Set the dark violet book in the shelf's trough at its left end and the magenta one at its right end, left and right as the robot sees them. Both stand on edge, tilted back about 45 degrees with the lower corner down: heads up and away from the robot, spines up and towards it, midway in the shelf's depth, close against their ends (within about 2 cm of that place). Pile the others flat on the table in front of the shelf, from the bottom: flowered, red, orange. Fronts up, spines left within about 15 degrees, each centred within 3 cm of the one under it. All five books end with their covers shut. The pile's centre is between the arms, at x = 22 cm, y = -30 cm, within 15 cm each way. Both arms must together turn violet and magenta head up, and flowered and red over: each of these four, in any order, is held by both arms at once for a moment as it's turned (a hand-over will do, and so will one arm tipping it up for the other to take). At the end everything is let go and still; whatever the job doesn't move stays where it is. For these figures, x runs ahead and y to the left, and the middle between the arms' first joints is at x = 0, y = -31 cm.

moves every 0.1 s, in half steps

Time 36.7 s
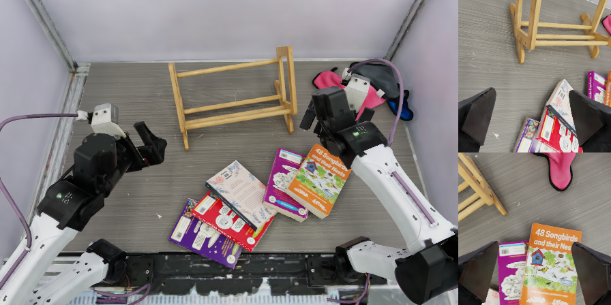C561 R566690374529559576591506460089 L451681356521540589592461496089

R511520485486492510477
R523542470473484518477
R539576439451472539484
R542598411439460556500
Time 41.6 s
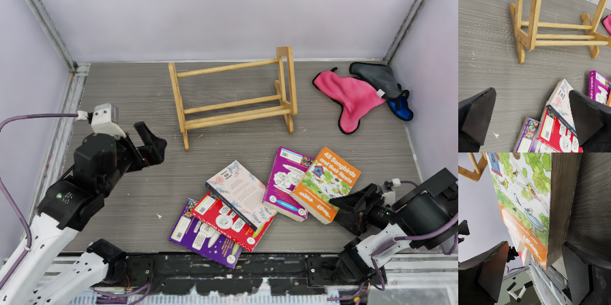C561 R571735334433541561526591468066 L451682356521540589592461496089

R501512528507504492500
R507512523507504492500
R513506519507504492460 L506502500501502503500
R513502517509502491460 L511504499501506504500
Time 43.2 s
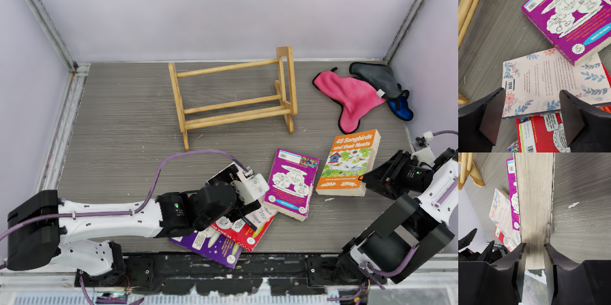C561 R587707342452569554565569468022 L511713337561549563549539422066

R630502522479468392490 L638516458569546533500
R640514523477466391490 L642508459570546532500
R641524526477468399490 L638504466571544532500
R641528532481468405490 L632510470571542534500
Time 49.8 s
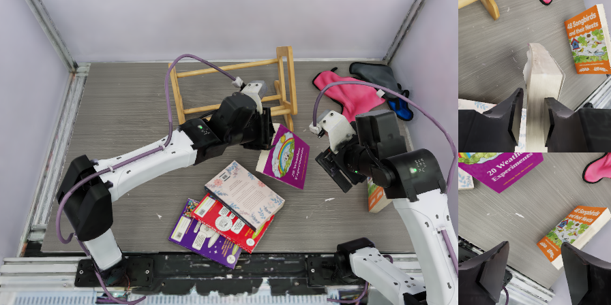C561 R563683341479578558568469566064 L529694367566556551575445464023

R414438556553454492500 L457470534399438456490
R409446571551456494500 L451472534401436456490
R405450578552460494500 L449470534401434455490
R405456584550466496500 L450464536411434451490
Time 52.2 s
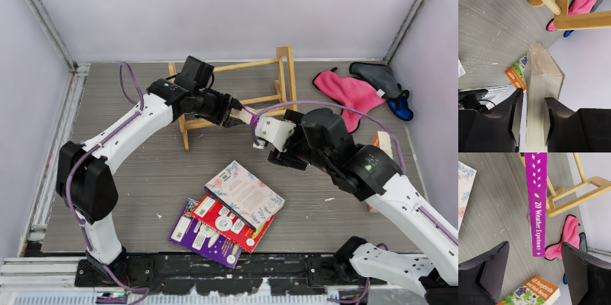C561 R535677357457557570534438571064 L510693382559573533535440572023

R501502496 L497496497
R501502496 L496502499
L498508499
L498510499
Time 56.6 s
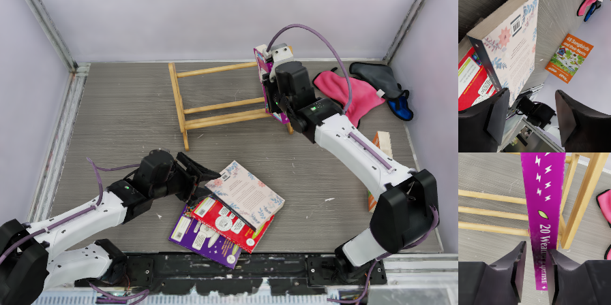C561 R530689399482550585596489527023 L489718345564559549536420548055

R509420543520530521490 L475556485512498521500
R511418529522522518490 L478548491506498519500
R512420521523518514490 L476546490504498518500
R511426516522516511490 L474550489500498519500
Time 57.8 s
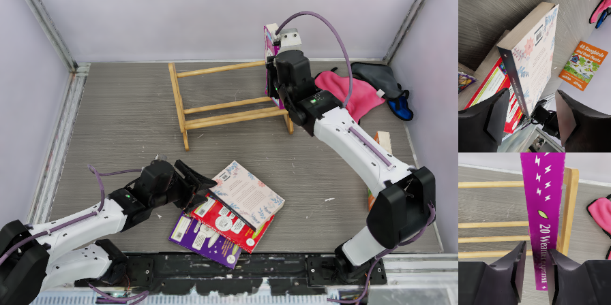C561 R531678404489540591599496514023 L486724344559562552543422545056

R499502496
R499506497 L502496501
R499508497 L502496501
R498508499 L502496501
R498508499 L502496501
R499508497 L502496501
R497508497 L502496501
R496508499 L502496501
R498508499 L502496501
R498508499
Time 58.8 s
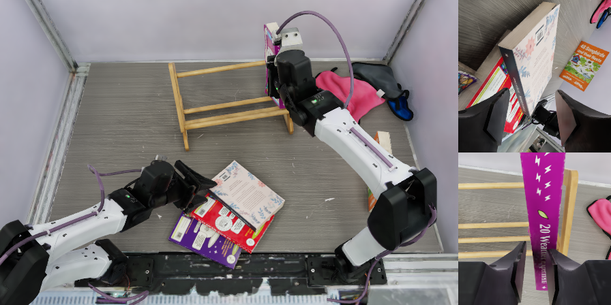C561 R531678404488539591599496514023 L486724343559562552543422545056

R500508500
R501508498
R501508498
R501508498
R501508498
R506520515492500497490
R510530528487500496490
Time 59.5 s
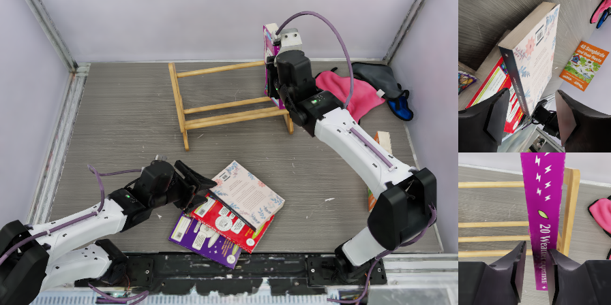C561 R531678404488540591599497515023 L486724343559562552543422545056

R514552553477500494490
R519572576467500491490
R523584583463500492490
R522590575461498491490
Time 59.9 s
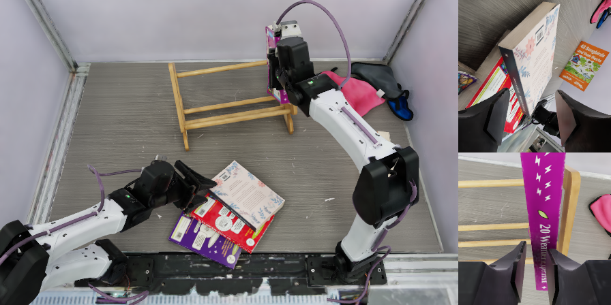C561 R534687415490550586599497513023 L486724343559562552543422545056

R518586552466496493490
R517578537475496494490
R515570520485494495490
R513560513491496497490
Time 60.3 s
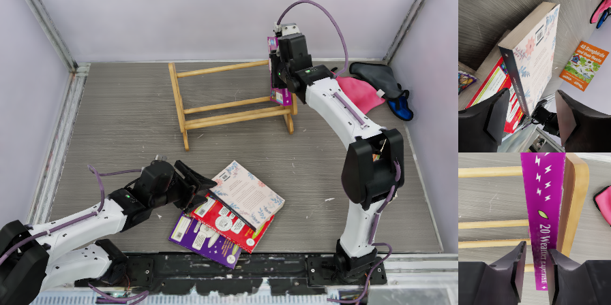C561 R537698421491560580599497514023 L486724343559562552543422545056

R509552509495496496490
R508554507495496496490
R504544506497496497490
R504534508
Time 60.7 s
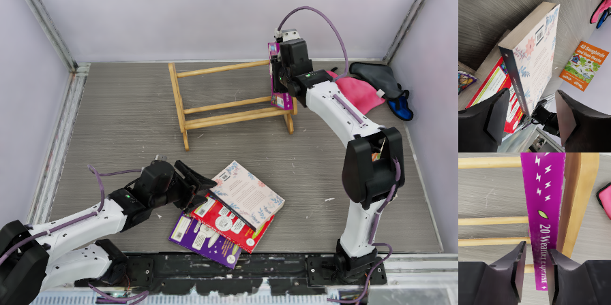C561 R538702421490561579599497515023 L486724343559562552543422545056

R503526509
R503520509
R504518508
R506520506
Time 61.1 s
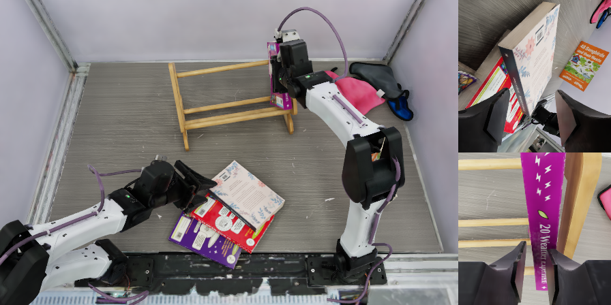C561 R537703421489560579599498515023 L486724343559562552543422545056

R507522504496500494490
R505522504495500496490
R503520503
R501514503
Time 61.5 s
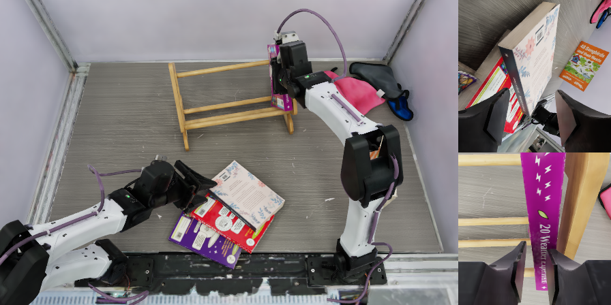C561 R538705422490561578599497515023 L486724343559562552543422545056

hold
hold
hold
R500500500500500500514
R498498499500500500513
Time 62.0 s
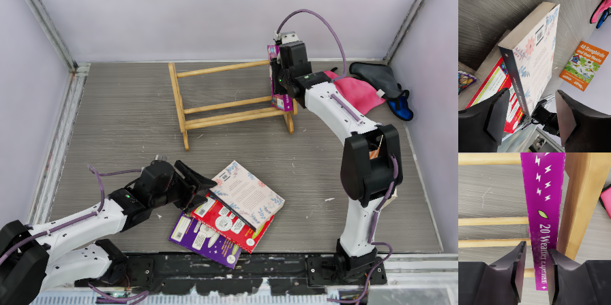C561 R538705422490561579599497516029 L486724343559562552543422545056

R496494492500500500512
R499496478
R501486460494500498500
R502472444494500498500
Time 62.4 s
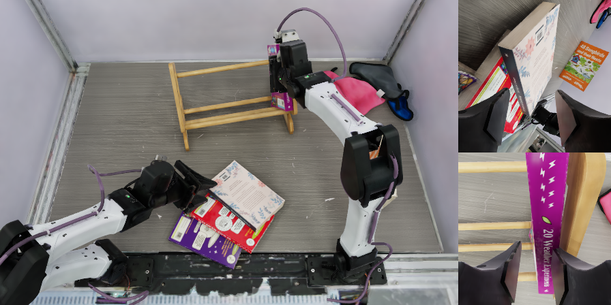C561 R538703423489559580599497516035 L486724343559562552543422545056

R503466421489498496500
R504472400482496496500
R490518366461488496465
R475566336441478493465
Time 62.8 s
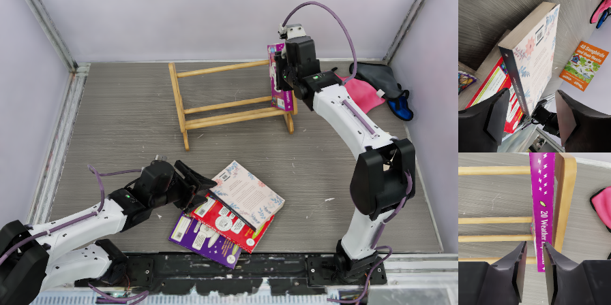C561 R538693417488556582599498516021 L486724343559562552543422545056

R463612306420468494479
R456636285406462496500
R457642269399460500500
R460634259396460503500
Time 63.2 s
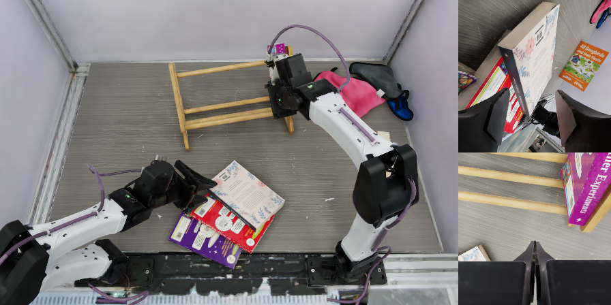C561 R531708393476580555594505534000 L486724344559562552543422545056

R464618258395462505500
R466604259395464505500
R473586278402468503500
R480578295407472501500
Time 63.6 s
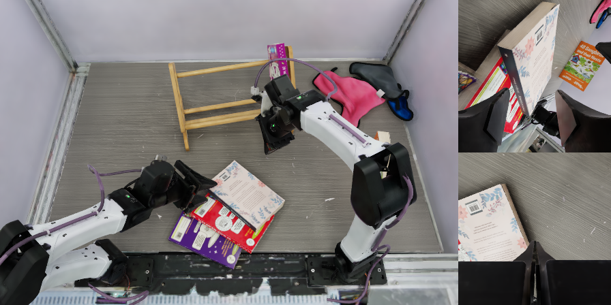C561 R524720369465592519586524544000 L486724344559562552543422545056

R491568331419478496500
R502562355430484494500
R510554387446488492500
R516552408456492492500
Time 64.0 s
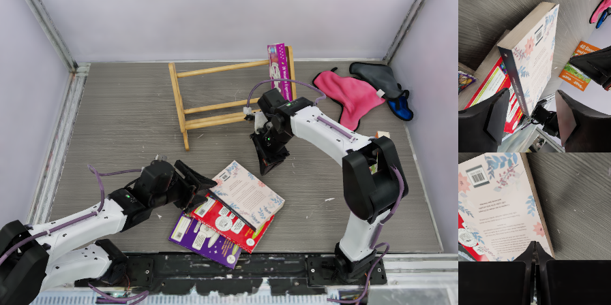C561 R522728357463593498583534544000 L486724344559562552543421545056

R517556423465494492500
R518562432469494492500
R515562442473496493500
R513560447475496494500
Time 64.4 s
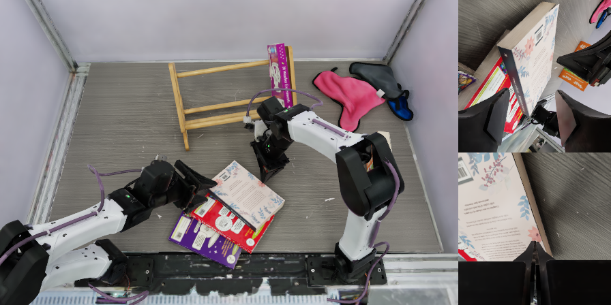C561 R522735355464593494583535544000 L486724344559562552543421545056

R513550449477496494500
R513540447477496494500
R514528446477496494500
R514522446475498494500
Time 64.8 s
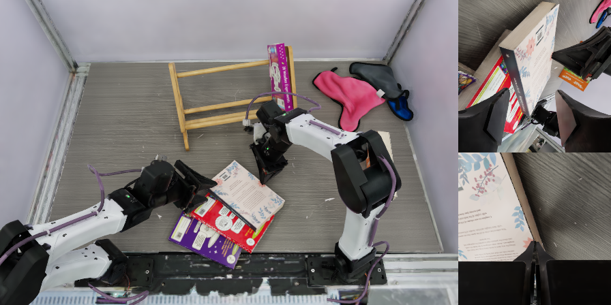C561 R522738356464593495583535544000 L486724344559562552543421545056

R515520442475498494500
R518520441473498493500
R518520441473498493500
R518518441473498493500
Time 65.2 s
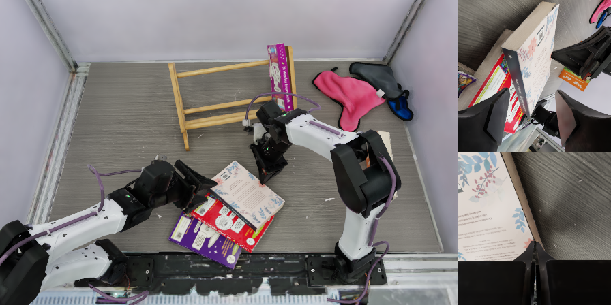C561 R522739355463593494582535544000 L486724344559562552543421545056

R517516442473498491500
R515512448477498492500
R515506456480498491500
R514506458481498494500
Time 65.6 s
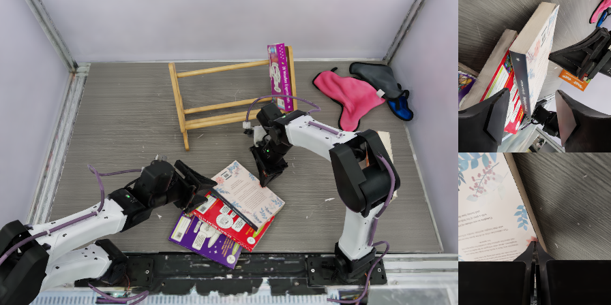C561 R522740354463593492582536544000 L486724344559562552543421545056

R513506460482498492500
R513506460484498492500
R514506465484498492500
R513506468486498491500
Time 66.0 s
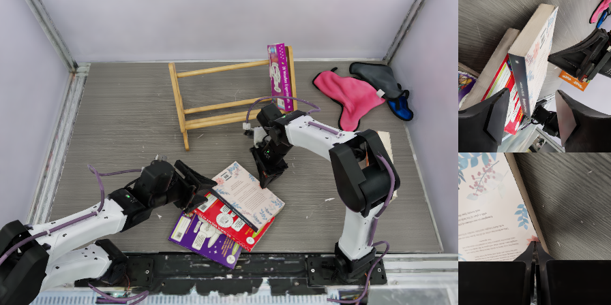C561 R522739353463592490582538543000 L486724344559562552543421545056

R515506469486498491500
R514506471488500492500
R513506473488500492500
R513506473488500492500
R513506473488498492500
R513506473488498492500 L505508504
R513506473488500492500 L510516508502498501500
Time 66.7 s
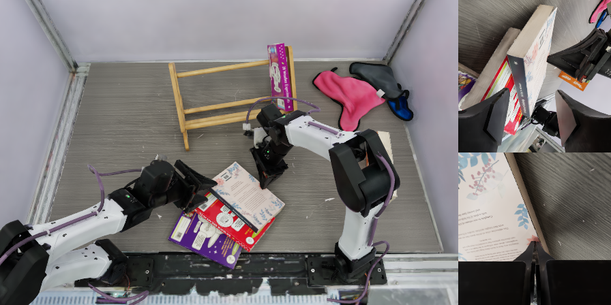C561 R522740352463592489582538543000 L486724344559561553542421544056

R513506473488500492500 L520528515504496501500
R513506473488500492500 L527542520504494501500
R513506473488500492500 L529544527503492503500
R513506473488500492500 L527538534504492501500
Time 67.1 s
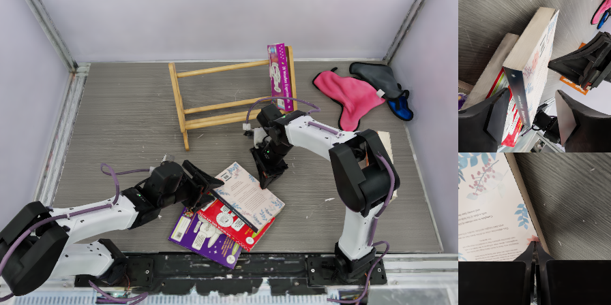C561 R522740352463592489582538543000 L491729346559561553543421544055

R513506473488500492500 L523526537504494501500
R515506475490500492500 L525516540504494499500
R513506475490500492500 L519510532
R513506475490500492500 L515504526
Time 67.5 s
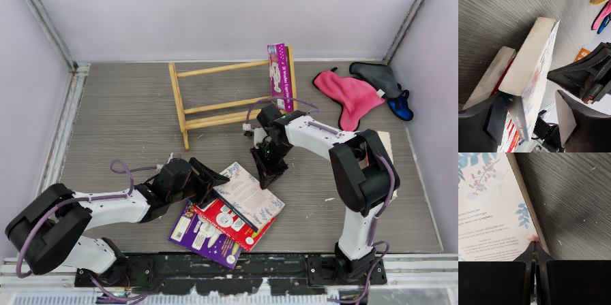C561 R522740352463592489582538543000 L494732350558561554542421545056

R516504478491500491500 L510492522503496499493
R519502481491500491500 L510482520504496499493
R533490496491500491500 L510478520504496499474
R547476511491500491500 L513472523505496497479
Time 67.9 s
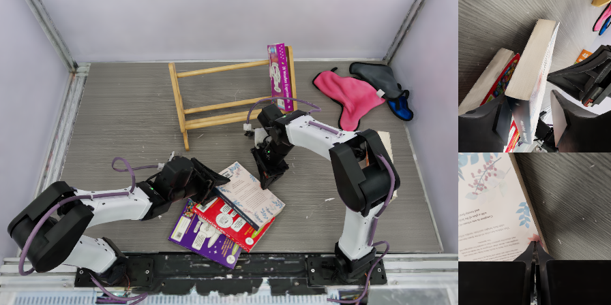C561 R523739352463592488582539542000 L495732350557563553543422546044

R556448529487512496500 L510464520505496497460
R553420549486524504500 L504464514504498499469
R529382558483552520540 L498448512511506499478
R506362552475574530540 L497424514520514498478
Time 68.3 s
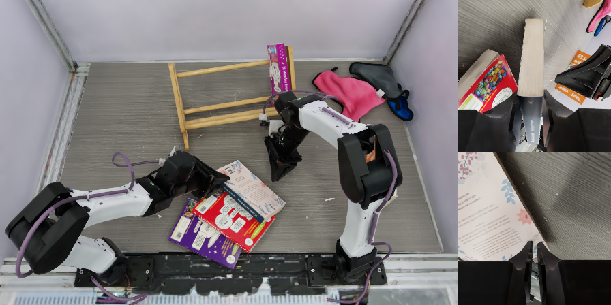C561 R531732356459589481586544525023 L496727353557562554544421544022

R488358530458592539540 L501390530545532492478
R476350515444604547527 L506362544568548487490
R479342520436606553523 L509352543590558488490
R483340526431604555512 L513346536607564489490
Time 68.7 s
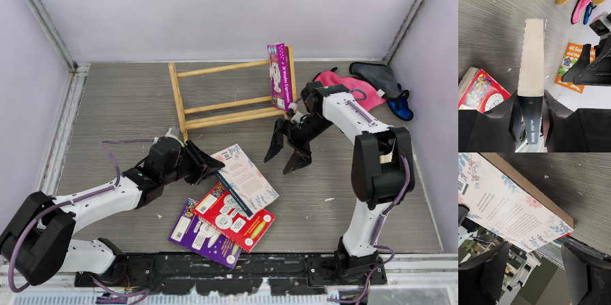C561 R530716359434574483574559469064 L493716359565550558550415518022

R491356522429592554500 L519344519620562494490
R496372518430580553500 L518342508630558495490
R499392516443560544500 L517348493637550499490
R501404517458546537500 L511358480640544502490
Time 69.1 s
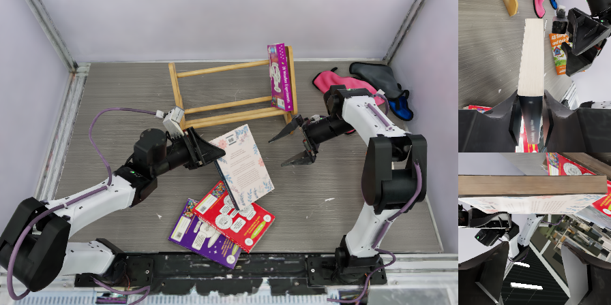C561 R530704360415552490542553426064 L495700362579521557549422462022

R501422515477530526500 L505382466639536508490
R501438511488520517500 L500404456637532514490
R501450509497514509500 L502424450637528520490
R504458508503510505500 L502434448639526525490
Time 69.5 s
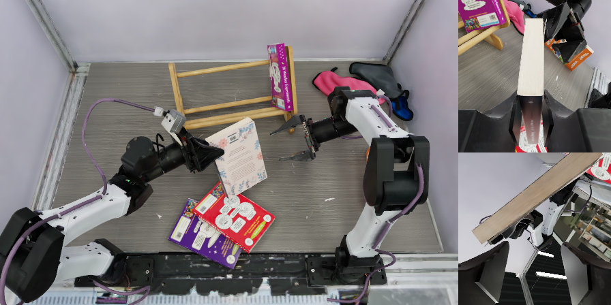C561 R530699361411544492531546417064 L495691357587499549545460420022

R504464506507508504500 L508446444637526526490
R506466506509506503500 L510456444634524528490
R507466504510506501500 L510464451621522523490
R506470506512504502500 L510470457609518520490
